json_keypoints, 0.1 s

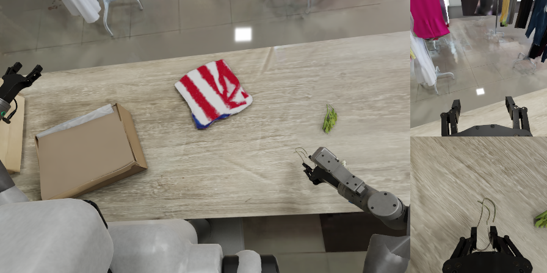R 241 -443 65, 56 39 -73, 70 -70 16, 22. L 563 412 226, 93 -25 -27, -25 -97 5, 72. Camera 124 -220 865, 26 11 -96, -3 -99 -12
{"right": {"points": [174.2, -489.6, 153.1, 226.7, -428.5, 61.7, 255.9, -458.0, 68.5]}, "left": {"points": [451.0, 441.8, 258.7, 551.3, 367.3, 228.2, 574.0, 456.8, 224.0]}}

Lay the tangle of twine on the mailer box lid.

{"right": {"points": [173.9, -488.9, 155.8, 227.4, -428.5, 64.8, 254.8, -456.2, 71.1]}, "left": {"points": [451.1, 441.7, 258.6, 551.3, 367.2, 228.2, 574.0, 456.7, 223.9]}}
